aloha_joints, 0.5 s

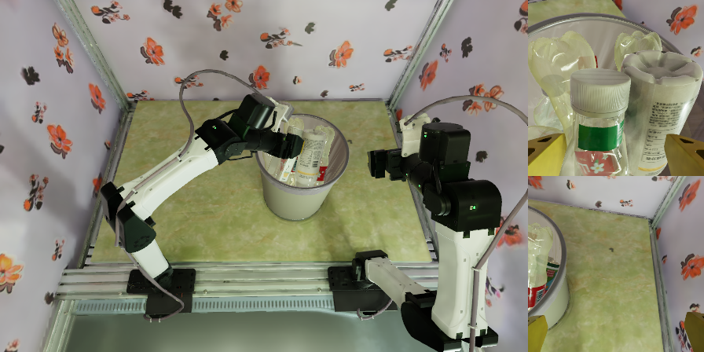R joints 6 54 96 -80 10 -7, 196 -315 405, 80 -9 -60, 3 -98 19, 93. L joints -51 97 102 -43 8 -21, 297 -76 317, 40 -67 -62, -62 -70 36, 66. Camera -180 -1 942, 51 -1 -86, -2 -100 0
[-0.885, 1.697, 1.774, -0.743, 0.135, -0.361, 0.70, 0.098, 0.935, 1.678, -1.389, 0.177, -0.114, 1.00]

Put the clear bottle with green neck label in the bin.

[-1.003, 1.698, 1.983, -0.895, 0.133, -0.254, 0.77, 0.098, 0.935, 1.678, -1.389, 0.177, -0.114, 1.00]
